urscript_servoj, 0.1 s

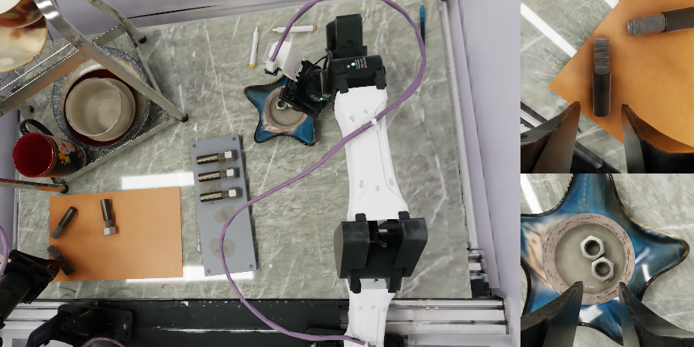R joints 4 146 133 -58 -39 -61, 540 -176 62, 20 66 -72, 96 -29 0, 40. L joints 35 42 24 -43 -6 -11, 129 407 56, 35 36 -87, 74 -67 2, 45. Camera 304 -194 707, 10 15 -98, 3 -99 -14
servoj([0.0771, 2.5528, 2.3185, -1.0190, -0.6868, -1.0678]) # right
rq_move(141) # right
servoj([0.6083, 0.7383, 0.4147, -0.7536, -0.1055, -0.1983]) # left
rq_move(126) # left

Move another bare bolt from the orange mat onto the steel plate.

servoj([0.0893, 2.5503, 2.2296, -0.9471, -0.6804, -1.0417]) # right
rq_move(143) # right
servoj([0.5854, 0.7452, 0.3469, -0.6865, -0.1177, -0.2175]) # left
rq_move(125) # left
